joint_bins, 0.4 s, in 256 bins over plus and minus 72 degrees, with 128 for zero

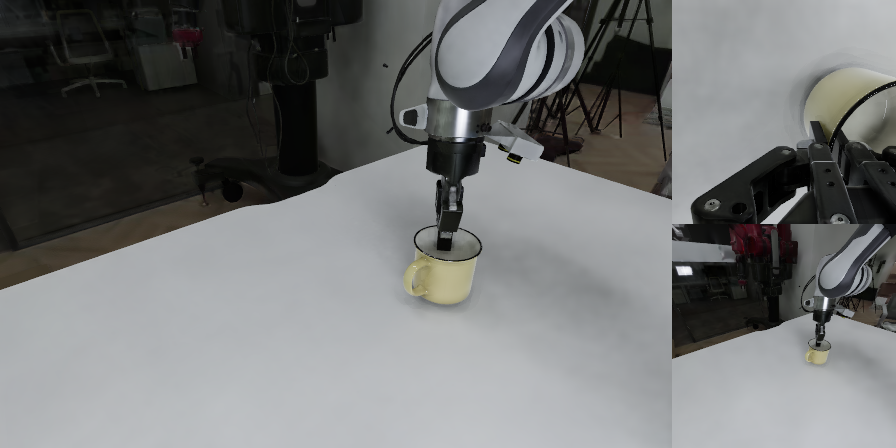R joints -22 43 16 -106 -10 141 -43, 600 -54 61, -11 10 -99, -66 74 14, 9. Camera 288 402 421, 67 -52 -52, -62 -78 -2

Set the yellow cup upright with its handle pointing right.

129 118 130 116 133 132 147 0
